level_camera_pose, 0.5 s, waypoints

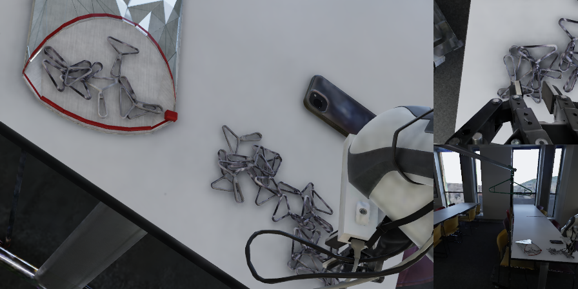R 531 655 306, 1 100 -2, 19 2 98, 30. Camera 696, 41 76 50, 88 -47 0
R633664326501600498519502598030

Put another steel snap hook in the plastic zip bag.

R633668329500600500521500598030
